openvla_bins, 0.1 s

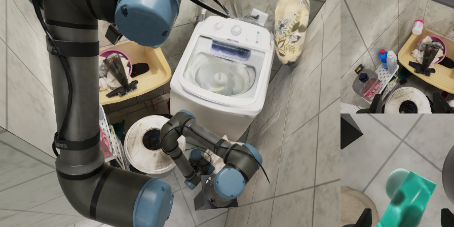R 168 445 1601, -4 55 83, -87 -42 24, 88. L -130 -216 529, -50 11 86, 54 -74 40, 68. Camera 1874, -1 -49 -87

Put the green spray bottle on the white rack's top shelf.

128 128 129 128 129 128 254 128 128 128 128 128 128 197
